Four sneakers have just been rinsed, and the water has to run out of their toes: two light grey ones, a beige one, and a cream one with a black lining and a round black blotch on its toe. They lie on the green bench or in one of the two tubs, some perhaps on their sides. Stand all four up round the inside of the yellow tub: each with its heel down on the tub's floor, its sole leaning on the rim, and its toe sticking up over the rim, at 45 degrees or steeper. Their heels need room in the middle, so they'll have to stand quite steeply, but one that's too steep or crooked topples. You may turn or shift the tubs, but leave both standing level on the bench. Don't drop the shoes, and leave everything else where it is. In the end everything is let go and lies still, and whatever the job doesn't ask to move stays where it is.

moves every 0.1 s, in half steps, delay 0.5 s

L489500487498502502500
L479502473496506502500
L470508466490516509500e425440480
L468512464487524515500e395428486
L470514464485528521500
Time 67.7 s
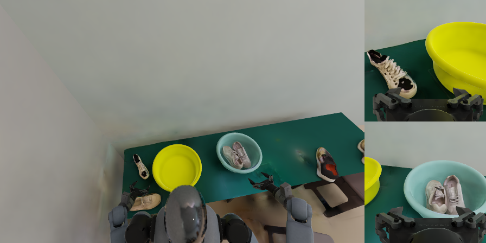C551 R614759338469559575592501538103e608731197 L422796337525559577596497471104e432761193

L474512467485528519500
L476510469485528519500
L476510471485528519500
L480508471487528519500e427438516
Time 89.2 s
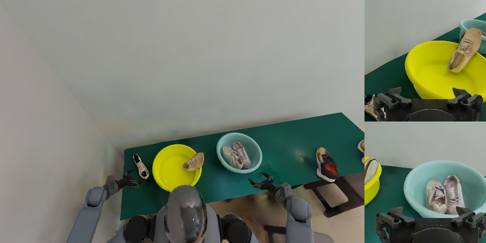C551 R614759338469559575592501538103e608731197 L422766343556558560577491437103e379715207

R500500504e502500502
R503502514e510496507
R504506530502502498500e521492515
R504508544502502496500e529488524
R503512554502502494500e538484532
R504516566502504492500e544480542
R502522572502506494500e549476549
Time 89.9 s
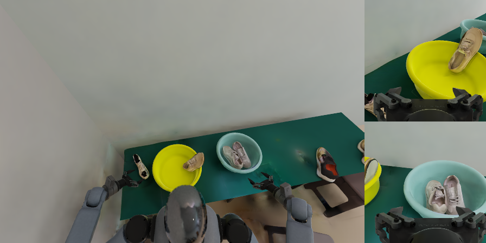C551 R614759338469559575592501538103e609730198 L421767342555558560577491437103e379712207

R498524576502506492500e553474557
R500530578499506490500e554472565
R496534580497506490500e554468575
R498540578497508488500e552466579
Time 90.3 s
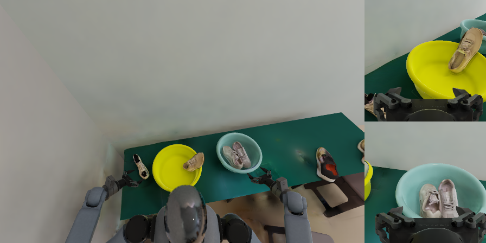C551 R615761349473558577593496536103e615728203 L421767342555558560577491437103e379712207

R498544574497510486500e547466584
R498548568495510484500e541466588
R497550562495510484500e537466592
R501550554495512482500e529466591
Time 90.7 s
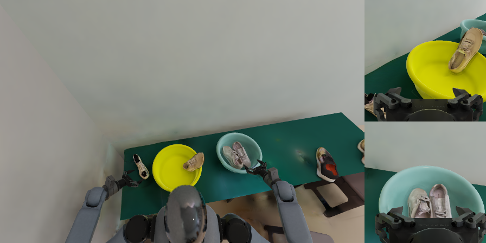C551 R616765365481559579595490530103e626722215 L421767342555558560577491437103e379712207

R504550546493512480500e523466591
R504546538495510478500e517468589
R508542532495510478500e511470586
R507540524495510478500e506472580
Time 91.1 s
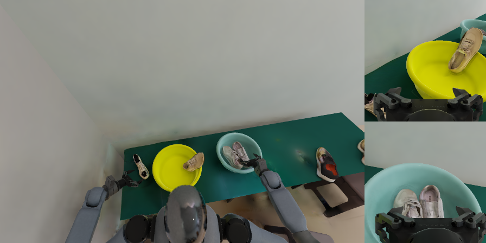C551 R616773381494561579595480523103e635715233 L421767342555558560577491437103e379712207

R509532520497508478500e502476574
R509528514495508482500e499482564
R511520509497508484500e497482556
R511506511499504484500e496484544
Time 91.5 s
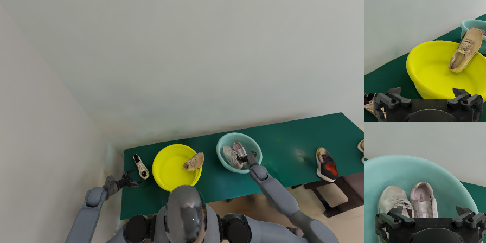C551 R617782390511563577593466515103e640709251 L421767342555558560577491437103e379712207

R506506506499502488500e496488532
R506502504500502494500e497494520
R502502502e498498508
R502498504
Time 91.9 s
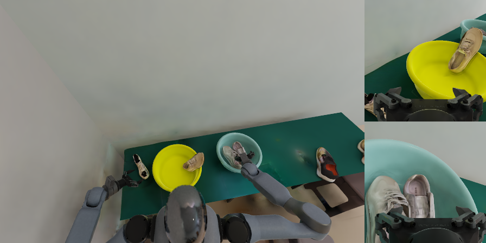C551 R619789394525563574588454510103e640704266 L421767342555558560577491437103e379712207

hold
hold
hold
hold
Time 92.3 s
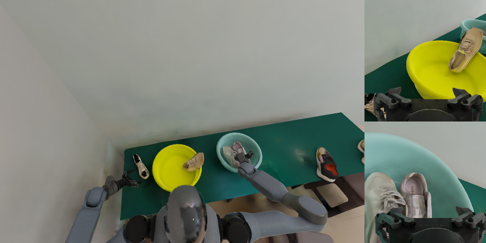C551 R620790395530561573585448508103e639702271 L421767342555558560577491437103e379712207

R505510510500500500460
R509518520500500500460
R513522521500500498460
R513524521500500498460
R513526521500500500472
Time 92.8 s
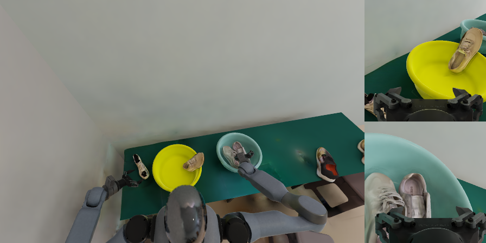C551 R621789395531561573585448508103e639702272 L421767342555558560577491437103e379712207

R513524521500500500484
R515526523
R513528525
R511518515
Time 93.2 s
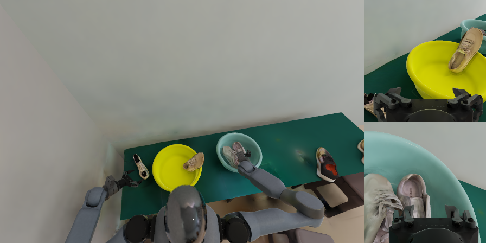C551 R622792399531560573585447508056e639701277 L421767342555558560577491437103e379712207

R511516513
R509516516
R509516516
R507512512
